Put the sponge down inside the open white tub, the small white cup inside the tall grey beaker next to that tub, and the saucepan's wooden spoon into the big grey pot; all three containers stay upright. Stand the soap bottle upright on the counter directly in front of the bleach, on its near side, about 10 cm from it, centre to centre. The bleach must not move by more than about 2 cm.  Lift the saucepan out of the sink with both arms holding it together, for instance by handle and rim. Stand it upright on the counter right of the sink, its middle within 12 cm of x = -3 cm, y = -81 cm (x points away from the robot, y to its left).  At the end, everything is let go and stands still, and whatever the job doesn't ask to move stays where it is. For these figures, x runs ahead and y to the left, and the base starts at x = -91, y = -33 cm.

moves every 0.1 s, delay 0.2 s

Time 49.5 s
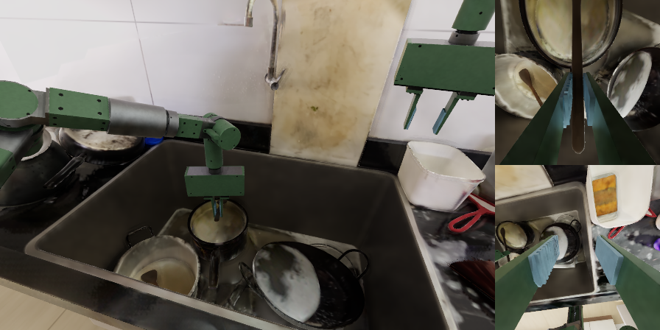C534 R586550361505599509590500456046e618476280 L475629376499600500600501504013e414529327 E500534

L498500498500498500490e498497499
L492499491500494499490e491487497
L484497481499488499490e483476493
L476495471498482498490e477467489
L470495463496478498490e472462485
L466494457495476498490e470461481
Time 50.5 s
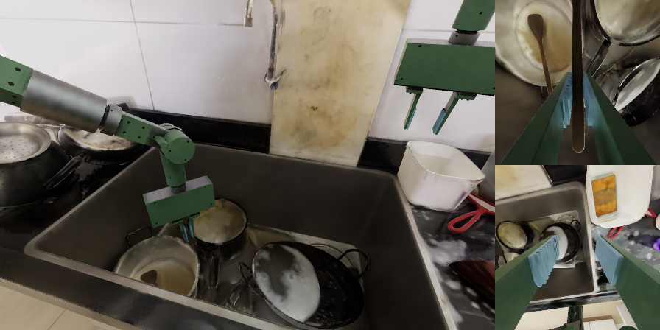C534 R586550361505599509590500456046e618476280 L457628351505600492585500552013e398508318 E500534

L495498492499496499490e494494495
hold
hold
hold
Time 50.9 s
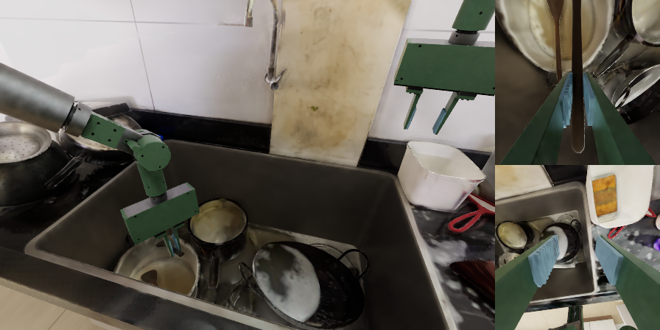C534 R586550361505599509590500456046e618476280 L452627342508599489577501563013e393503314 E500534

hold
L500520503500499500490e507510508
L500565506500498500490e520535524
L500597502e530556534
L500583494e525550527
L500538494e512524511
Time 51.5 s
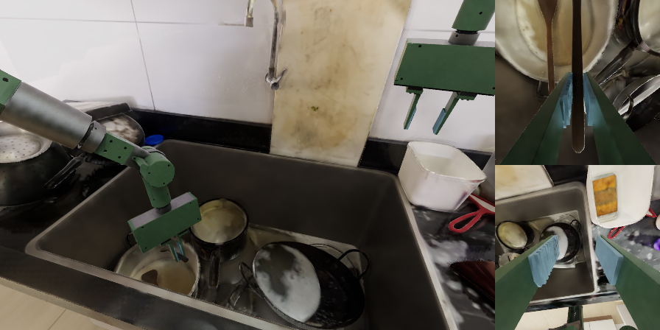C534 R586550361505599509590500456046e618476280 L452643345509599490576499565013e397509319 E500534

L500508498
hold
hold
hold
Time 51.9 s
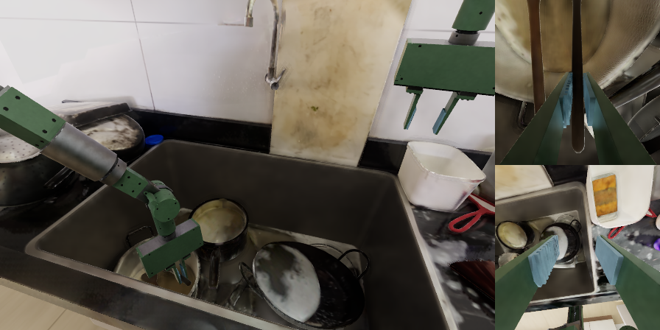C534 R586550361505599509590500456046e618476280 L451659342509599489576501565013e402520325 E500534

L501500500500500500514
L501500500500500500514
L500501500500500500508
hold
hold
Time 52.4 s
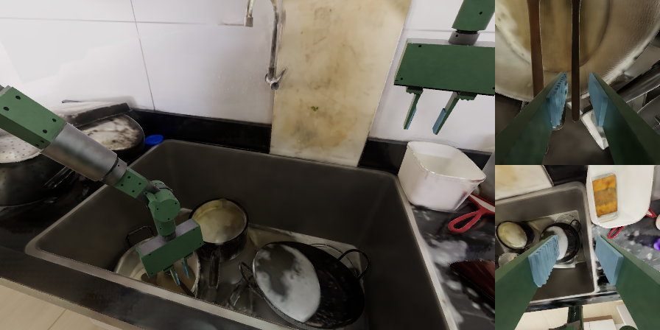C534 R586550361505599509590500456046e618476280 L451659342509599489576501565026e402520325 E500534

hold
L500489500
L500478500
L500466508500503500500
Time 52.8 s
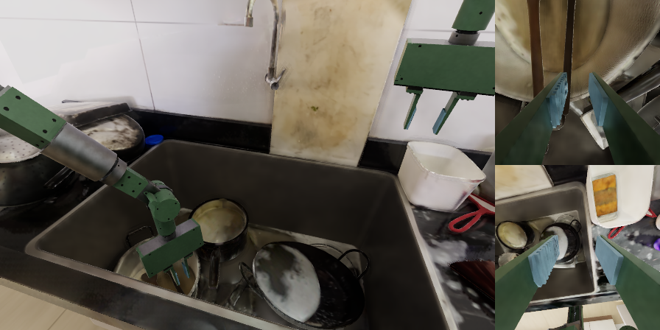C534 R586550361505599509590500456046e618476280 L452658343509599489576501565026e402519325 E500534

L498458515500507500500
L498463526501512500509
L497471532500515500509
L497475534500515500509
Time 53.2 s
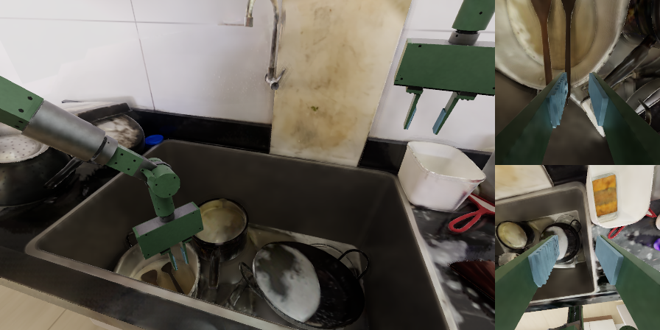C534 R586550361505599509590500456046e618476280 L451644347507599488581501558029e397514322 E500534

L497477533500515500506
L498481527500513500505
L498485521500510500500
L499493511500505500500
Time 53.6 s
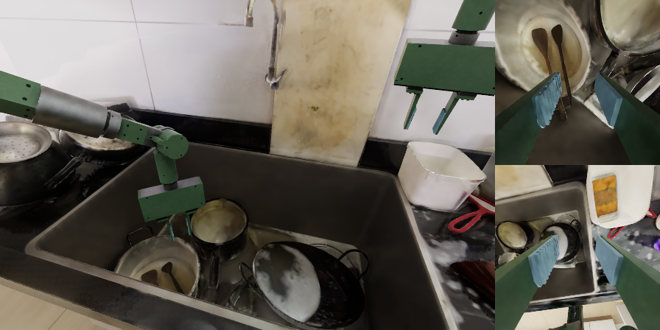C534 R586550361505599509590500456046e618476280 L450633361505599488592501538041e394517323 E500534

L500499503
hold
hold
hold
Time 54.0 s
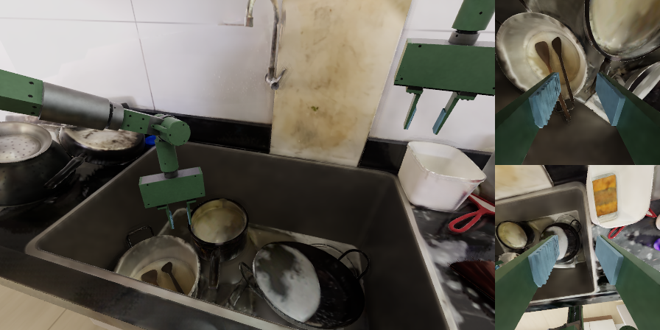C534 R586550361505599509590500456046e618476280 L449629366504599488595500533043e394519324 E500534

L501503505500502499500e500505502
L504508518503507498500e500515506
L506516533506512496500e500528511
L505524545508516495500e500539513
L500530551509517495500e500547514
L495534551509517496500e500551512
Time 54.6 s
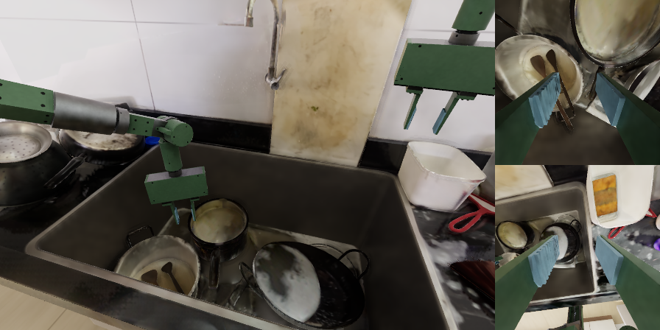C534 R586550361505599509590500456046e618476280 L451635378507600494599494515043e394530327 E500534

L488537547508516498500e500551509
L484536538507514500500e500546506
L484530527505510500500e500536503
L489520515503505500500e499522501
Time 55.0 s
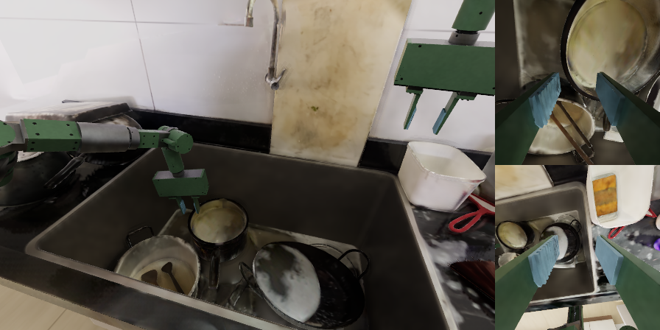C534 R586550361505599509590500456046e618476280 L448647397511599503599490492043e394546331 E500534

L495509505e500510500
L500502501
hold
hold
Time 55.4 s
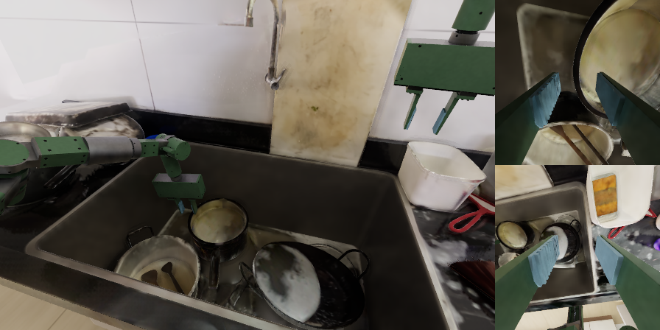C534 R586550361505599509590500456046e618477281 L445653403511599507598490485043e394554332 E500534

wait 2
R499503502e500501502
R495510509501499498500e497505510
R490520517501499496500e493510520
R484532523501498494500e488516531
R478542529502497493500e485523539
R471551533503497494500e482530544
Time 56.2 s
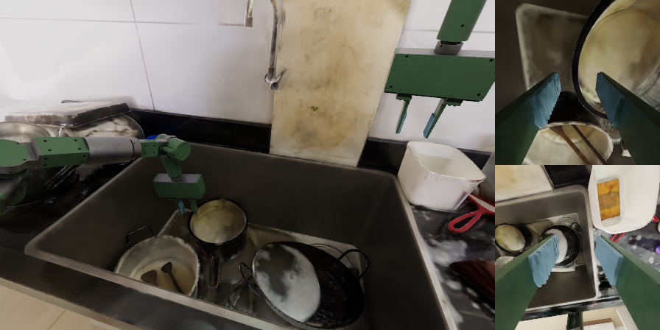C534 R584556366509599510590496457045e616480286 L445653403511599507598490485043e394554332 E500534

R464559535503496495500e479537548
R456566534503495496500e477545550
R449572531504495497500e475553550
R442576527505494500500e474559547
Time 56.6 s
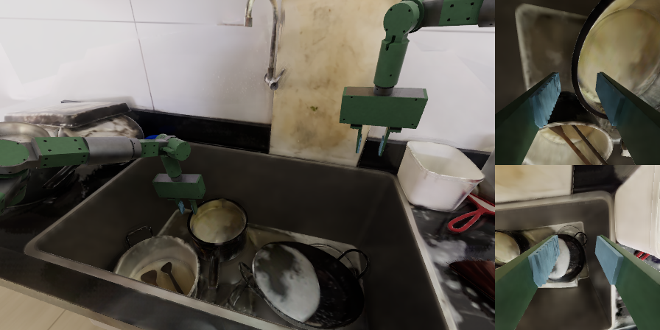C534 R571578380517597516592490461045e608493304 L445653403511599507598490485043e394554332 E500534

R436578522505495503500e473564542
R432578515504496505500e472568536
R429576507504497507500e472570530
R430572500504498509500e474570523
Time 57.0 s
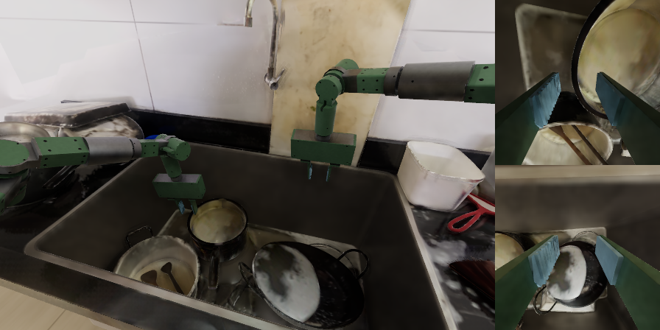C534 R546608392515596525594494467045e598517322 L445653403511599507598490485043e394554332 E500534

R433565495503499510500e475567516
R438558492502500510500e476563510
R444551489501501510500e478557505
R453543488500502509500e482549501
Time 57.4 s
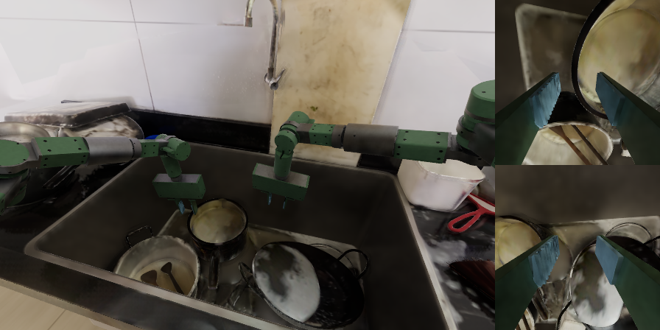C534 R518636393502595531595508469045e587544331 L445653403511599507598490485043e394554332 E500534

R462533489500502507500e485540499
R473523491500502505500e489529498
R484513494500501503500e494517498
R494505498e499506499
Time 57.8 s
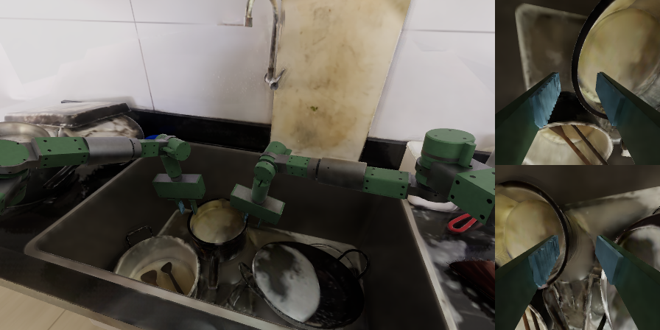C534 R500652388492594532592519466045e580563332 L445653403511599507598490485043e394554332 E500534

R499502500
R500501500
hold
hold
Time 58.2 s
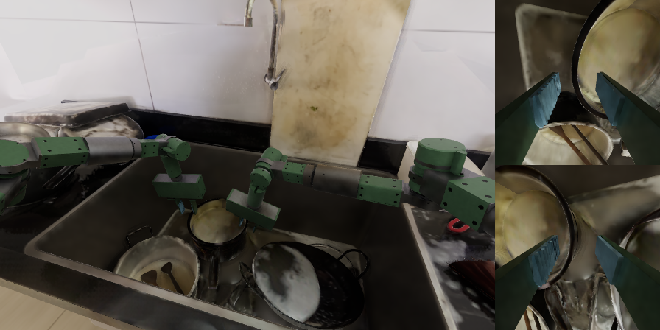C534 R497655387490594532592521466045e578567332 L445653403511599507598490485043e394555332 E500534

R498505502 L500506500
R495510503500499500500 L501512500
R495510503 L501512500
R497511503500500500494 L501512501500500500493
R498513504500500500494 L501513501500500500493
R498510503 L501512500
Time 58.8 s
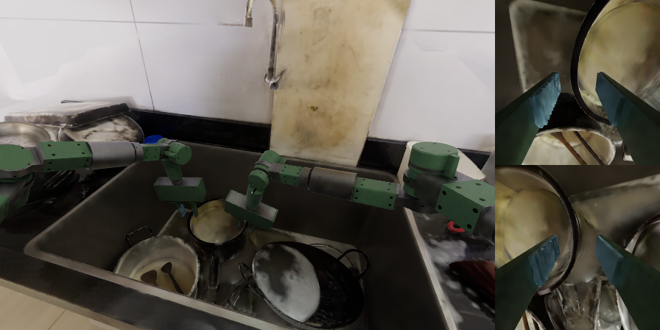C534 R496658389490594532592522466042e576569331 L445658403511599507598490485040e395558332 E500534

R498511503500500500493 L502512500500500500494
R498513504500500500493 L502514501500500500494
R499511502 L501512501
R499511503500500500493 L501512500500500500495
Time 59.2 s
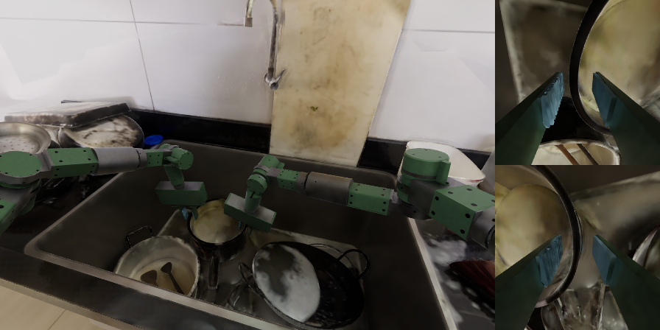C534 R495662391490594532592522466037e574572331 L446662403511599507598490485034e396561332 E500534

R498513504500499500493 L502513500500499500495
R499511503 L502511500
R499505501 L501506500
hold
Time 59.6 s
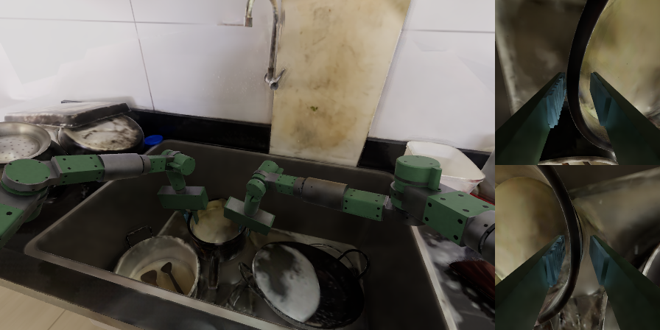C534 R495667392490594532592521467030e572575330 L446667403511599507598490486029e398564332 E500534

R500500499500500500471 L500500500500500500471
R500500500500500500471 L500500500500500500471
R501501500500500500486 L500500500500500500487
R500500500500500500489 L500500501500500500494
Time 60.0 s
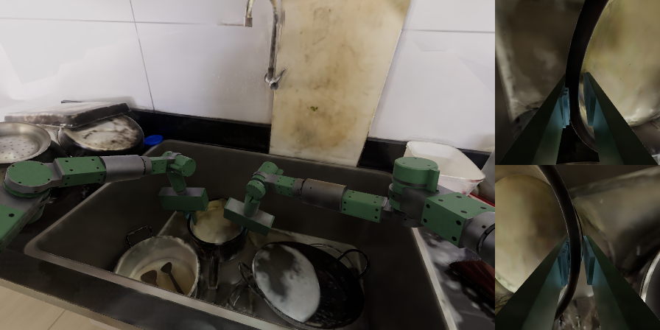C534 R494668392489594532592522467012e572575330 L446668403511599507598490486007e399565332 E500534

R500500500500500500489 L500500501500500500493
R500501500500500500489 L500501500500500500493
R500488499 L500488499
R499474498 L500474498
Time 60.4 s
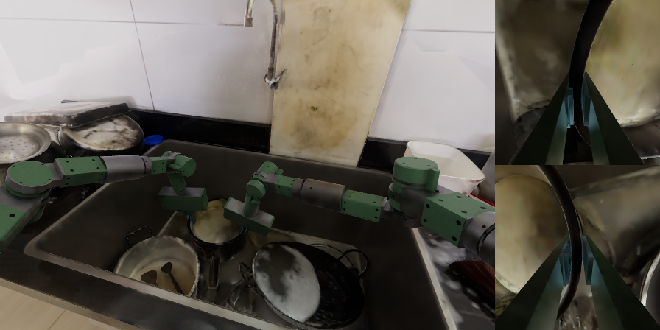C534 R494668392489594532592522467013e572574330 L446668403510599507598491485008e398564332 E500534

R500464496 L501463496
R501458497500499501490 L500457496501500500494
R503454495 L502453493500498500494
R504452494500498501490 L504451491
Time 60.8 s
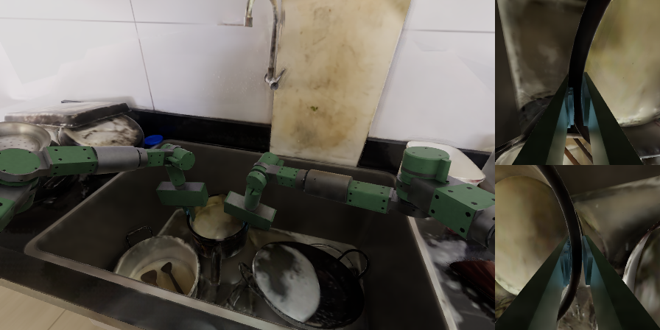C534 R495658391491595531592520467012e575569331 L446658400510599506599491486007e396557332 E500534

R506451494501497501490 L505451489501498500494
R507451493501497500490 L505451488501497500494
R509453490500496500490 L508452485501496500494
R511454489500496501490 L511453482501496500494
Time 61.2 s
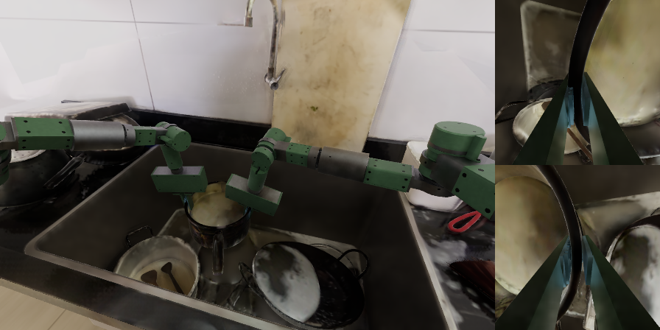C534 R498639387489595531593520470012e581558332 L448639395510599506599491490007e391542330 E500534

R515457485500495501490 L515456478501496500494
R518459484501495501490 L517458476501496500494
R521462482501495500490 L520461473500495500494
R522464480500495500490 L522464472500495500494
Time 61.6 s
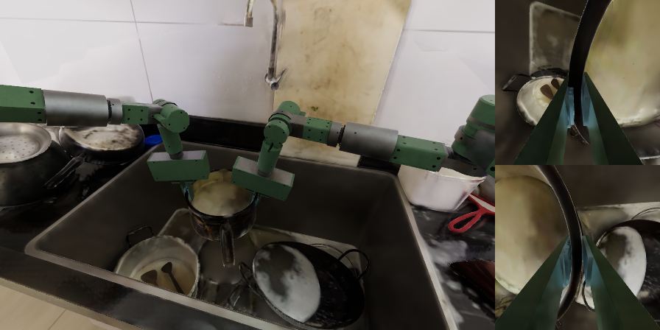C534 R504619380487595530595521478012e592546332 L454619385509599507600491498007e389526326 E500534

R525467478500494501490 L524467469501495500494
R526469478500494501490 L525468468501494500494
R526469477500494500490 L526469468501495500494
R526469477501494500490 L527470468501495500494
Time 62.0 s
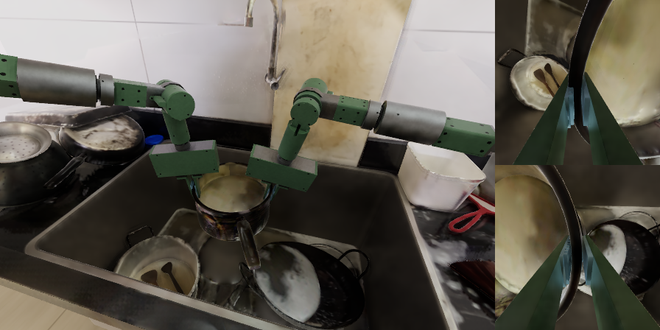C534 R513607372484595529597521485012e604538329 L463607373508599507599491505007e391515321 E500534

R527470477501494501490 L527470467501494500494
R527470477500494501490 L527469467501494500494
R526470477500495501490 L527469467500494500494
R526470477500495500490 L526470467500494500494
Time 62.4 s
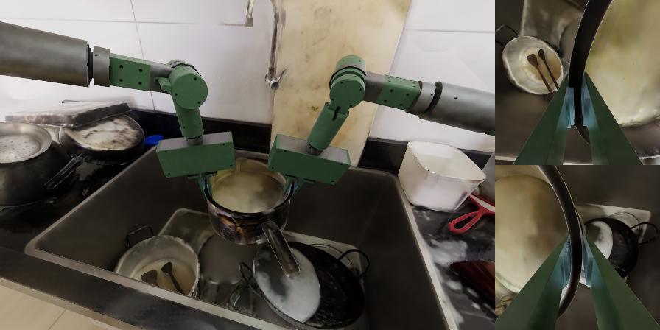C534 R524594362482594527598521494012e618531324 L474595359508599508599491514007e397503315 E500534

R526470477500494500490 L527471467501494500494
R525470477500494501490 L527470467501494500494
R526470477500495501490 L527470467501494500494
R526470477500495501490 L527470468501494500494
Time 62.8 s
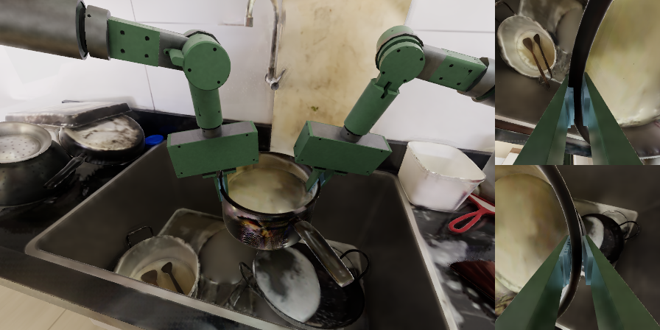C534 R535582352479595525598521503012e630526317 L485583344507599509597491523007e405493307 E500534

R523472479500495500490 L526472470501494500494
R521475480500495500490 L524475472500494500494
R512486488 L513486486500496500494
R503495497 L503495497
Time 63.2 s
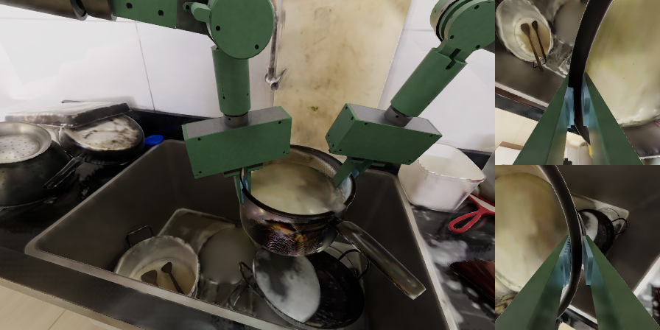C534 R545571342477595523597521511012e639522310 L496572331506599510595491530007e413486299 E500534

L499499502
hold
hold
hold
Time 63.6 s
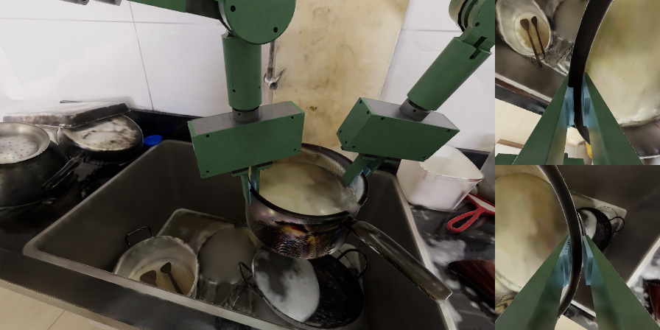C534 R547569340477595522597521513012e643521307 L499569328506599510595491531007e417484297 E500534

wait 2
B500496495
B499491489
B498486484
B498482483
B498481480
B498481479
B497481479
B497481479
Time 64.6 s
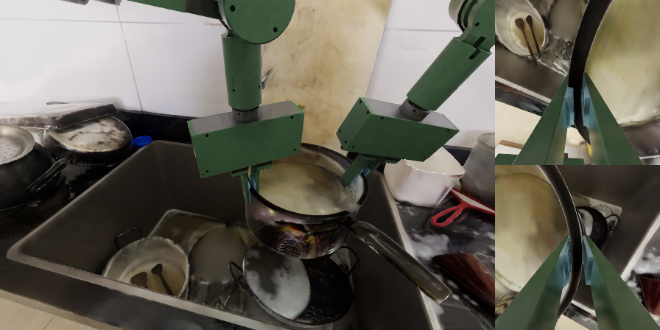C534 R552575342477595523597521512012e647528308 L504576330506599510595491531007e421491299 E500534

B497481479
B497481480
B497481480
B497481479
